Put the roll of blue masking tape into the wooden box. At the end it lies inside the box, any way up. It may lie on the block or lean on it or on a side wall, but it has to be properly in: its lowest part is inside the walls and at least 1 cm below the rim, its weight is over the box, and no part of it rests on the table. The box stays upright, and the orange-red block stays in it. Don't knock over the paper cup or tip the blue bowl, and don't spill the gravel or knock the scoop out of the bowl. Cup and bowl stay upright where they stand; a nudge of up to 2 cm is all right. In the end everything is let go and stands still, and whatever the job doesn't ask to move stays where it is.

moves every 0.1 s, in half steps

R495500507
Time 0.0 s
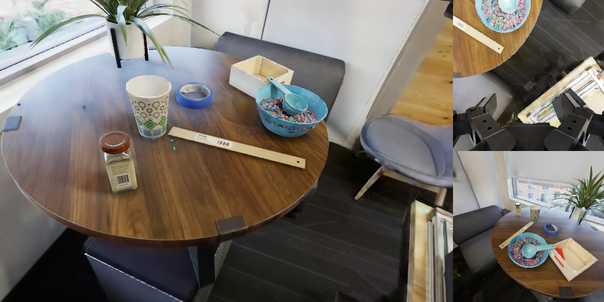C542 R587520345497600501595503530085

R481504527504502500500
R458508557508504497500
R429516593514506497500
R396528627519508495500
R363546657526510495500
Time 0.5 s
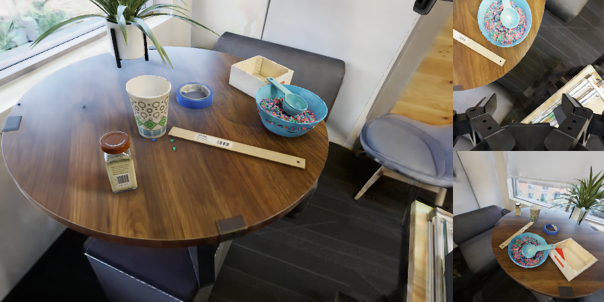C542 R581521353497600505596501529085

R332568677529512496500
R361560641523510496500
R340582645527512498500
R321606644528512500500
R355590613523510501500
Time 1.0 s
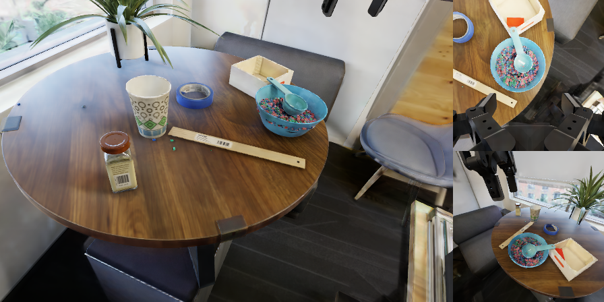C542 R555532379500598521597495522085

R330616616527512502500
R317640611530514505500
R351618583525510503500
R337644580526512506500
R334662568527512508500
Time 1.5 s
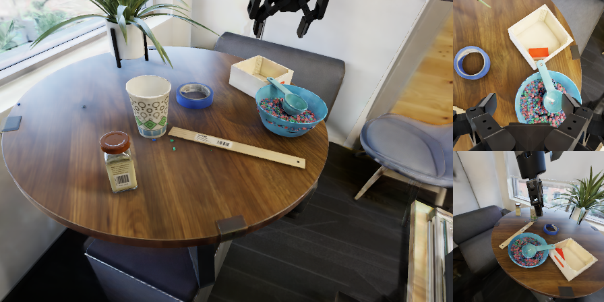C542 R533548393500594533599494516085

R328682559529514509500
R366648540522510509500
R377650529522510509500
R395640517520510510500
R408630509516508508500
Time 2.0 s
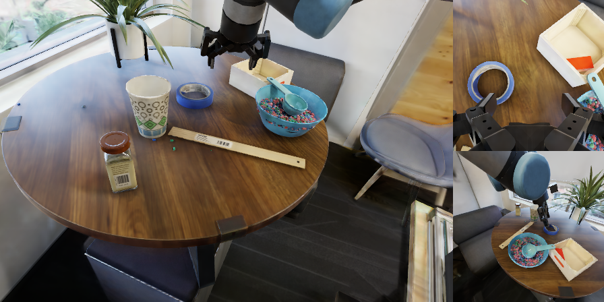C542 R510572401498589545600498509085

R429606504512508507500
R452574501509504504500
R473546498506504502500
R486526499
R494514498
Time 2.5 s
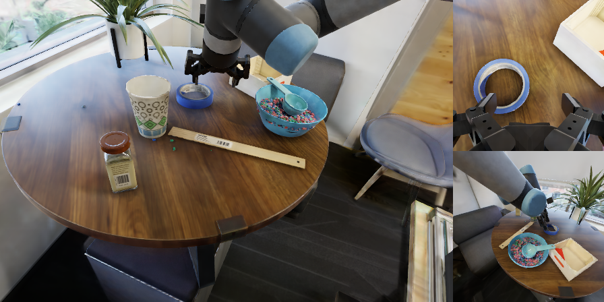C542 R503583402497587550600500507085

R499508497
R501506498
R501504498
hold
hold
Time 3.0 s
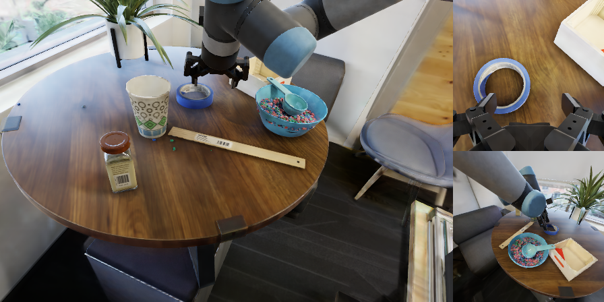C542 R502584402497587550600500506085

hold
hold
R500510506500498500460
R497520512500498500460
R496530520500498500460
R495536524
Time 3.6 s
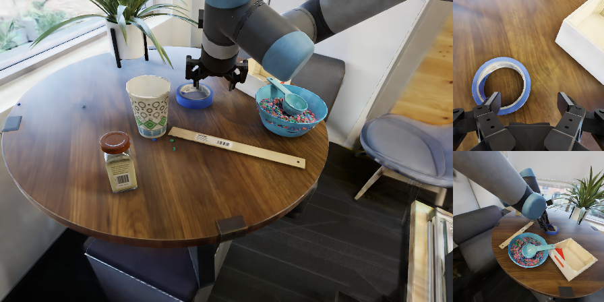C542 R502585402497587550600500507074

R493538528500500500464
R493538529500500500479
R494538532500500500493
R494538532500500500493
R494530526
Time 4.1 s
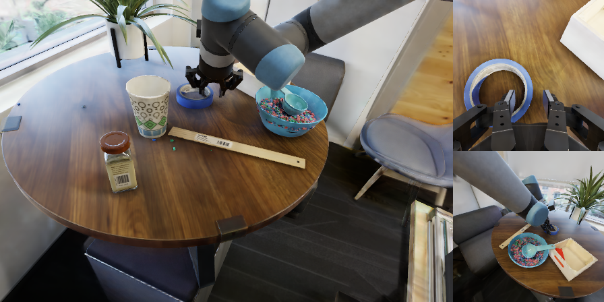C542 R501592406497587550600499507038

R496522522
R497516518
R499510514
R500506511
R499504508499500502462
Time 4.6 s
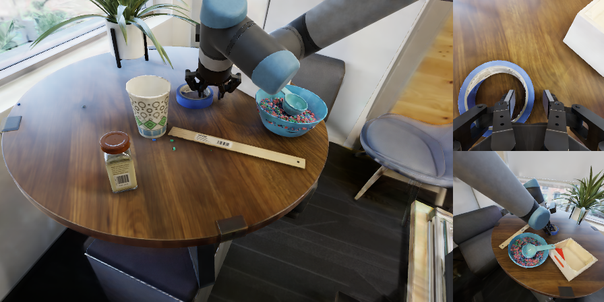C542 R501594408497587550600499507038

R500502506499500502462
R500500506499500502462
R500500506
R500500504500500500472
R500498504500500500486
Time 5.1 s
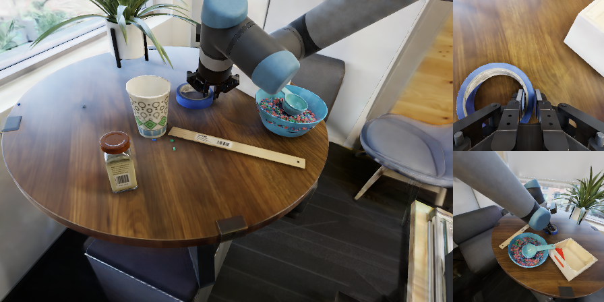C542 R501595408496587550600500507014

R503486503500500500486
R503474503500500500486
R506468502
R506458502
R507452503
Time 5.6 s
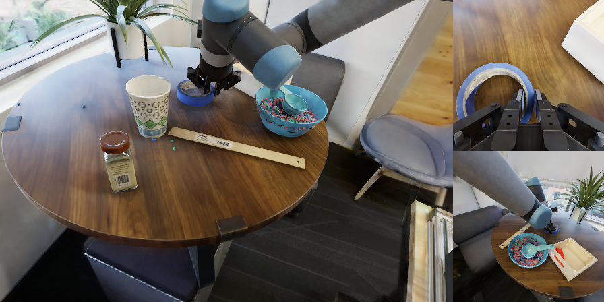C542 R501593409497587550600500507014

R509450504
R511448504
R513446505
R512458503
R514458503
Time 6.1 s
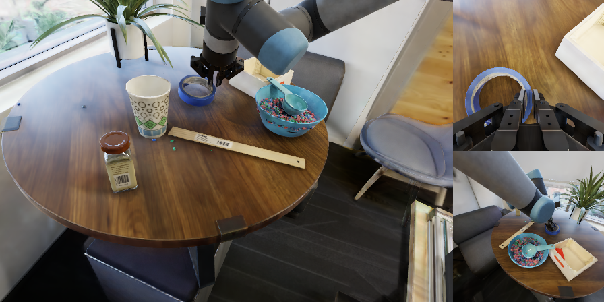C542 R503585410496587550600500507007

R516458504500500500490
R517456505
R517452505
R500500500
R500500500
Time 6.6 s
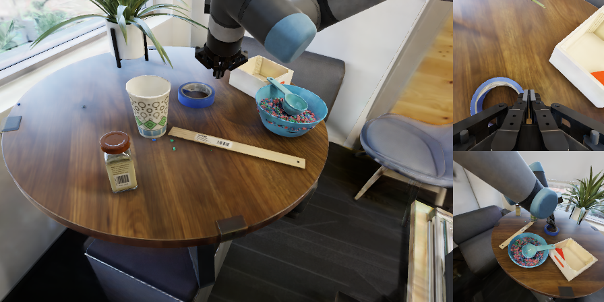C542 R504581411496587550600500507001

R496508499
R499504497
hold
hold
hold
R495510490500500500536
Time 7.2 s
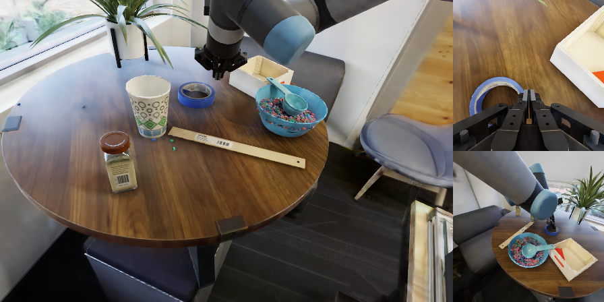C542 R504581411496587550600500507001

R493518484500500500536
R489528479500500500536
R489536474500500500536
R488540471500500500527
R489538472501500498512
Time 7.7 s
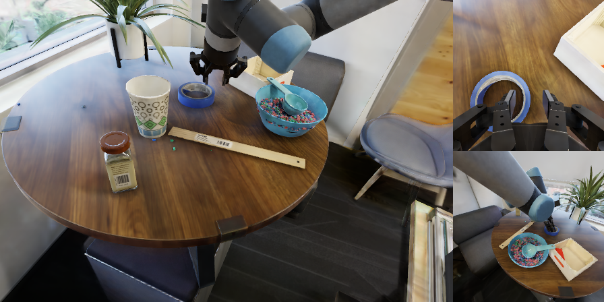C542 R503584409496587550600501507037

R492542482
R495544491
R496546500
R496538505
R497530507
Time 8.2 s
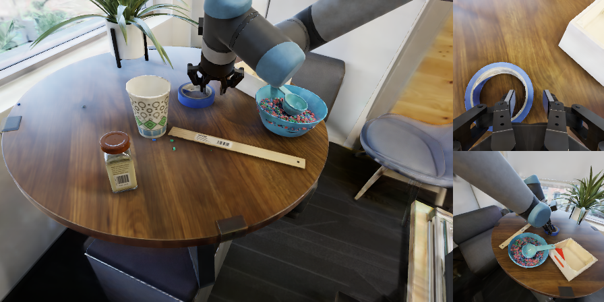C542 R502591408497587550600500507038

R497524507
R499520508
R499516508
R499512508
R500508506
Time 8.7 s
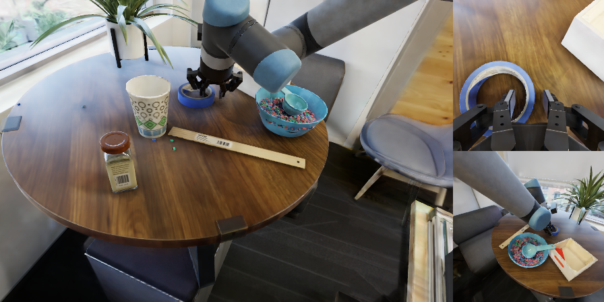C542 R502594409497587550600500507038

R500506504500500500462
R499504504500500500462
R499502502500500500462
R499502502
R499500502500500500473
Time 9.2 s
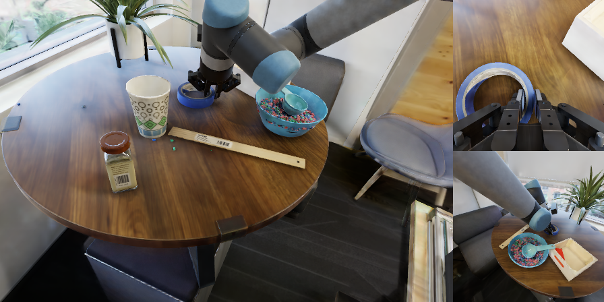C542 R501595409497587550600500507014

R500500500500500500486
R502488501500500500486
R504476501500500500486
R506468502
R507458503
R509452504
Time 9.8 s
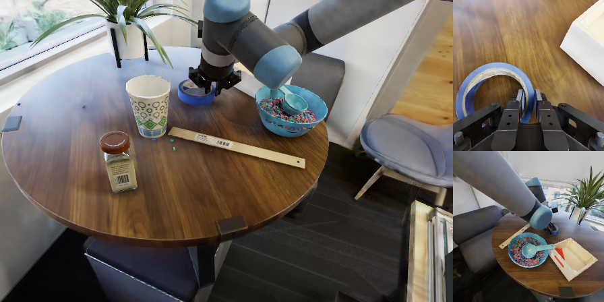C542 R502593410497587550600500507014

R511450504
R513448505
R513446505
R512458503
R514458503
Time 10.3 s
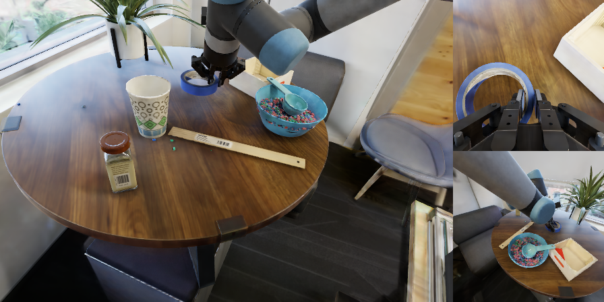C542 R503586411497587550600500507014

R516458504
R517454507
R519452507
R520450508
R520450508
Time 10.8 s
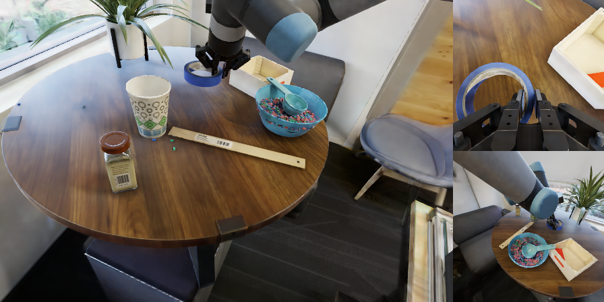C542 R505580412497587550600500507014

R520450508
R519456505
R514466503
R510478502
R507486498
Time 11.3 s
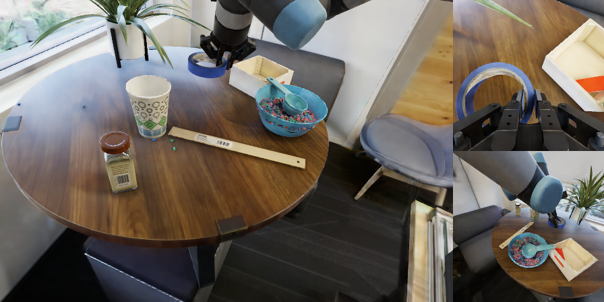C542 R508575413497587550600500507014

R505490498
R503492497
R503494497
R503494499
R501496498
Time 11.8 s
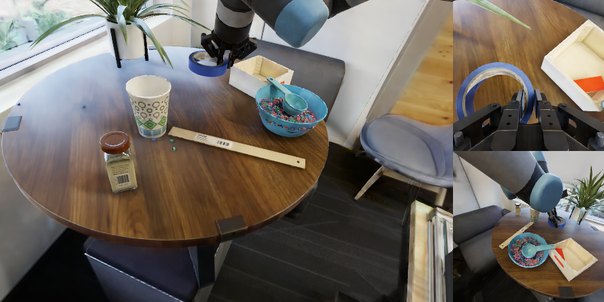C542 R508574413497587550600500507014

hold
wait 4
R510502508498502499490
R535500531490506494490
R573498559480514490490
R616490587467520485490
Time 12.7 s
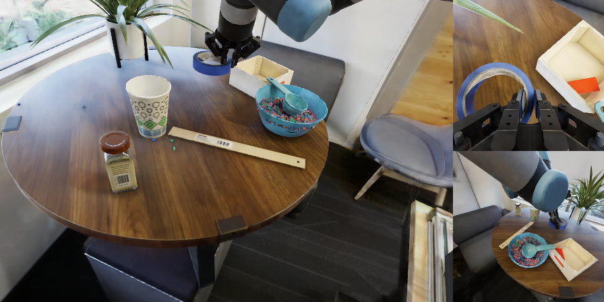C542 R512574416500588547600498505014

R655482602458526481490
R682474606452530481490
R690466596449532482490
R678464578454530486490
R641466556462524492490
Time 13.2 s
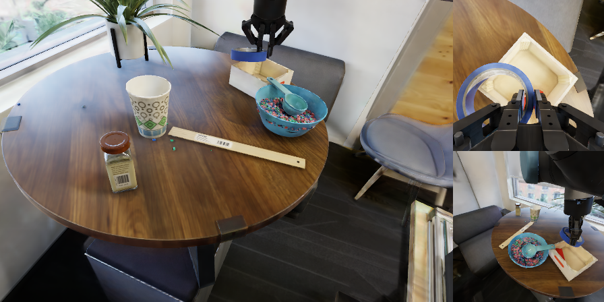C542 R537571430514596523599488492014

R596474535474516494490
R557482520486510499490
R528488511492506499490
R512492507
R504494506
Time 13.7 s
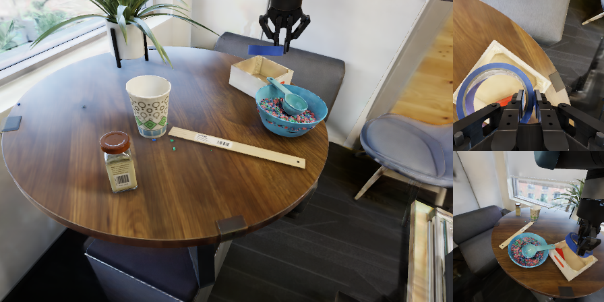C542 R547569433517598514598485487014

R502496505
R500496504
hold
hold
hold
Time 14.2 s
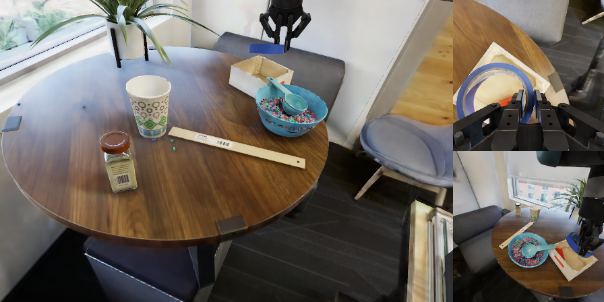C542 R547568434517598513598485487014

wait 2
R500514500
R500526500
R500538500503500499490
R501548498
R501546498
R501548498
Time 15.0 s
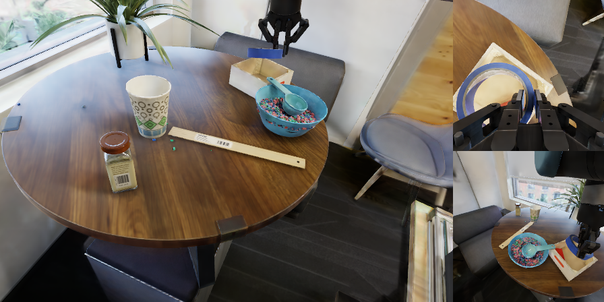C542 R547572435516598515598485486014

R501550496
R501554496
R501556496
R501558496
R501558496
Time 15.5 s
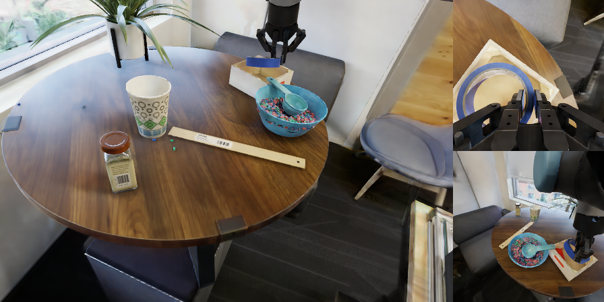C542 R547578435517597515598485486014

R501558496
R501558496
R501548496
R501540496
R502534494
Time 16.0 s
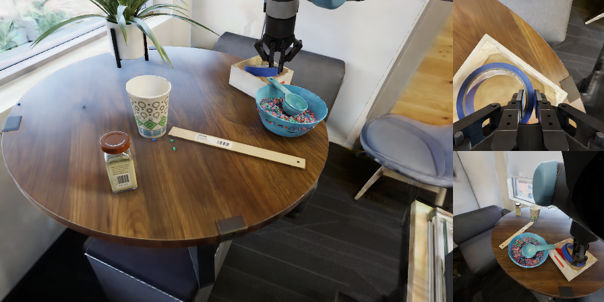C542 R547585435517597515598486486014

R502526494
R502520494
R502516494499500497514
R501514496499500497510
R501510496498500499510
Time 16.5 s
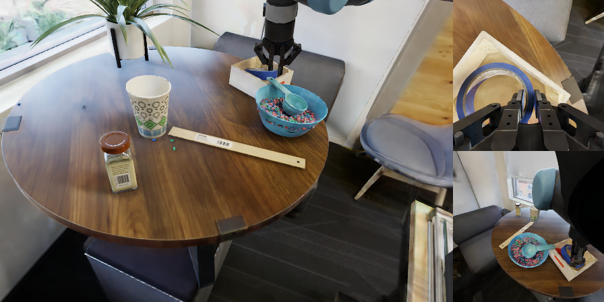C542 R547587435517597515598485486015

R500504496500500500510
R498490495500500500508
R494474493
R491462494
R491452494
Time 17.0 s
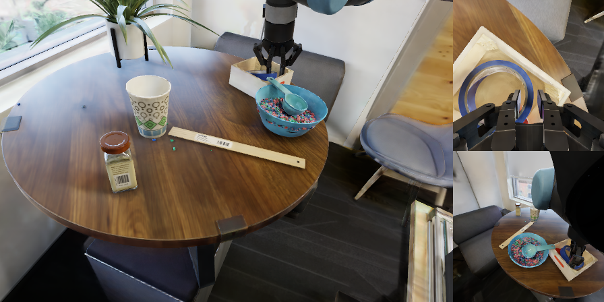C542 R547587433518597514598484486024

R489444496
R489440496
R489438496
R489438496
R489438496
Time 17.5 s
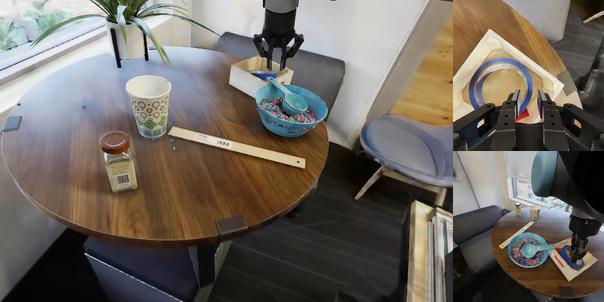C542 R546580432518597514598484486024

R489436496
R491436496502500501540
R490436498502500501540
R492436499502500501540
R492436499502500501540
